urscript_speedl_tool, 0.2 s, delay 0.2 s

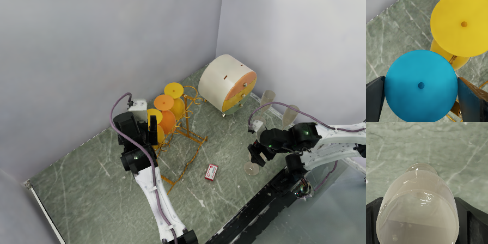R 303 1010 538, -47 79 39, 62 -2 78, 70. L -157 806 512, -10 52 85, 100 6 8, 75. Camera 1153, 0 82 57, 100 0 0

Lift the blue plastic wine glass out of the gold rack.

speedl(in_tool([0.004, -0.004, -0.011, 0.01, 0.01, 0.01]), a=5) # right
rq_move(0) # right
speedl(in_tool([0.046, -0.012, -0.023, 0.01, 0.02, 0.01]), a=5) # left
rq_move(79) # left
